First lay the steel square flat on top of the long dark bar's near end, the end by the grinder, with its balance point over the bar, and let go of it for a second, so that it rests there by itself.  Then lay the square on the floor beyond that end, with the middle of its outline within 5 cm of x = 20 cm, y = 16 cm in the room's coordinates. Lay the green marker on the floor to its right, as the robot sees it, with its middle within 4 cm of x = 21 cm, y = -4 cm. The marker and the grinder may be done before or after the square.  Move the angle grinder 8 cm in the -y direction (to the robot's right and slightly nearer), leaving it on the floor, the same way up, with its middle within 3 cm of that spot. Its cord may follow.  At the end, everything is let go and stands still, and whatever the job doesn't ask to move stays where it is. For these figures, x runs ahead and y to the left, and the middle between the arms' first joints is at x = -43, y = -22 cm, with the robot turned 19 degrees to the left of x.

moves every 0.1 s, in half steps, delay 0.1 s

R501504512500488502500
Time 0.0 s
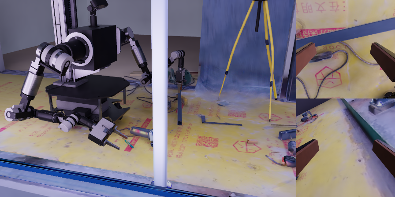C520 R467689589586540468455533417075e320664634 L566684797500600497468497405074e507662828

R503506524499474506500
R502512536496458511500
R503514544497448513500
R502518549493440514495
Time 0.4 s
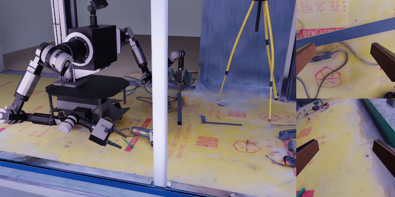C520 R467691597589546494479530407075e318658607 L566684797500600497468497405074e507662828

R501518553491436514495
R499520553489434515500
R503518551488434513500
R505516550488436511500e584488423
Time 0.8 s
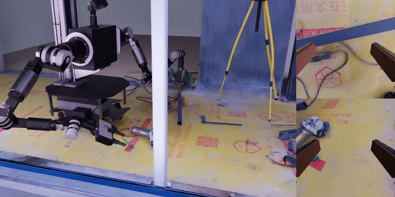C520 R467695611576556534524524406071e328647569 L566684797500600497468497405074e507662828

R505512552488438509500e587520465
R507512554487440507494
R513510552484438503494
R510512555484436503495
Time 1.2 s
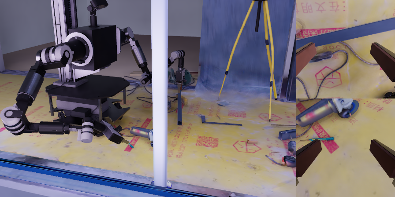C520 R466700623548566558565517426066e349650560 L566684797500600497468497405074e507662828

R508512556484438503500
R510512555484438499500
R508514558485436497500
R512512557485438495500
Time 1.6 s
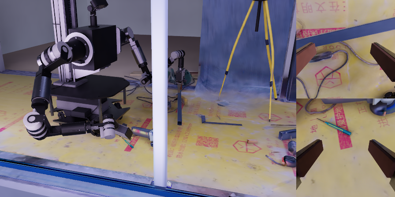C520 R467703635516574566593511464063e375655561 L566684797500600497468497405074e507662828

R508514558485436495500
R506514558486436493494e619510540
R506516558486436491494e612506548
R507518562487438488495
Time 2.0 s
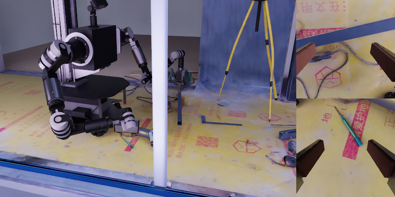C520 R467707647489581557599505512058e400657569 L566684797500600497468497405074e507662828

R507518562487438488500
R507536562490448490500
R507552564494460489500
R502548547497480495500e516530564
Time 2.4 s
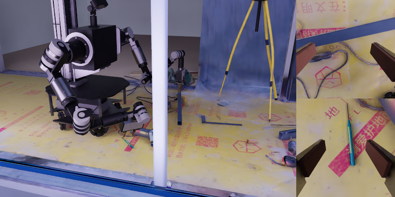C520 R468716660476587544587499549055e416658579 L566684797500600497468497405074e507662828

R502540530e491536553
R500522518
R499504504
hold
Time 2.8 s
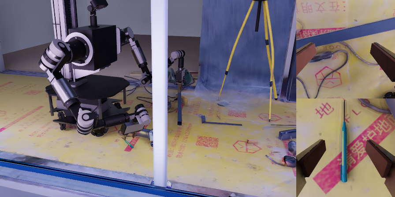C520 R468721664476587543586499551055e417662586 L566684797500600497468497405074e507662828

hold
R496514501500498500486
R495528503500498500486
R495532503500498500487
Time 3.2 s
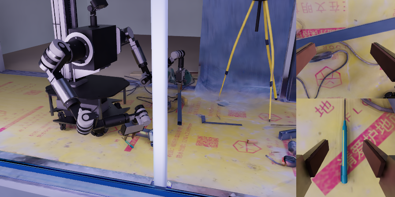C520 R468723664475587543586499551043e416663587 L566684797500600497468497405074e507662828

R494532501500498500491e482520522
R496526501e483520524
R498518502
R500508500502500500465
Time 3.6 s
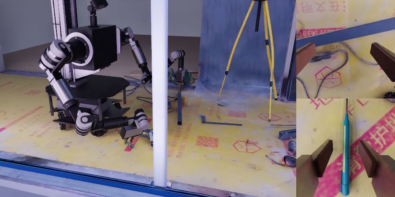C520 R467729664475587543585499552035e414665590 L566684797500600497468497405074e507662828

R500502500500500500465
R500500500500500502488
R500500502500502500491
R500500500500500500491
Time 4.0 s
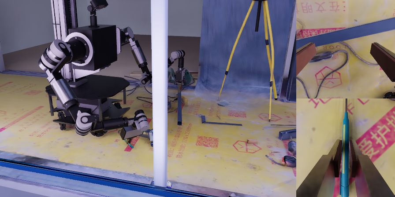C520 R467729665475587543586499552010e414665590 L566684797500600497468497405074e507662828

R500500500500500500491
hold
hold
hold
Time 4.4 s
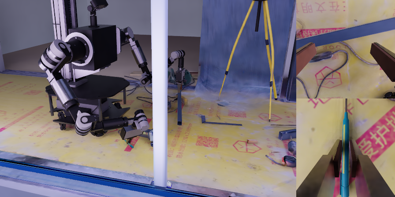C520 R467729665475587543586499552010e414665590 L566684797500600497468497405074e507662828

hold
R502480500
R504460499500502500491
R520432500500514500491
R533410499500524500491
R547402498500532498491
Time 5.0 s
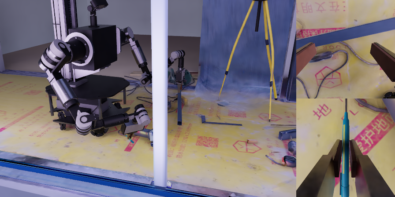C520 R471715664479587545590500543010e416663589 L566684797500600497468497405074e507662828

R556402496500536498491
R575420486502548500491
R590440481502558500491e510498508
R597466475500562500491e505502513
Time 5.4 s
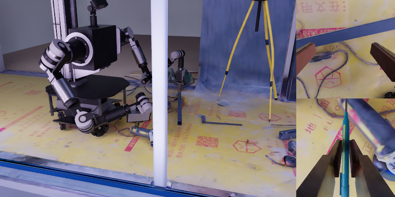C520 R487698662497587550600500507010e420661588 L566684797500600497468497405074e507662828

R597484475500562500491
R599494475500564500491
R598498481500564500491
R598498491500562500491
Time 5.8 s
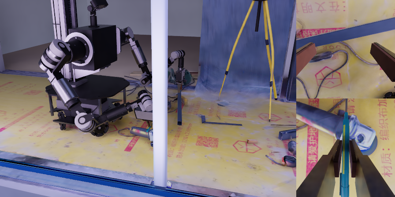C520 R509696656521587545591500458010e422661592 L566684797500600497468497405074e507662828

R598498498500562498491
R600498507500564498491
R599500516500564500491
R599504524500560500491
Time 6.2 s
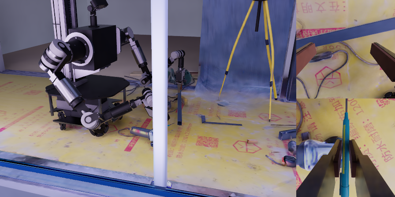C520 R531697657540587528559499419010e429661604 L566684797500600497468497405074e507662828

R600510528500560500491
R593530525500550500491
R584548521500540500491
R564568513500524500491e527484562
